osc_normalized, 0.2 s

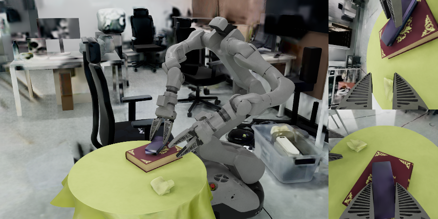R 527 370 84, 43 40 -81, 70 -72 1, 59. L 510 552 115, 82 -12 -56, -57 -8 -82, 58. Camera 970 1691 748, -32 -88 -34, -94 34 0

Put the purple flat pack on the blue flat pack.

[-0.001, -0.002, -0.001, 0.001, 0.009, -0.011, -0.34, 0.000, 0.000, 0.000, 0.000, 0.000, 0.000, 0.01]
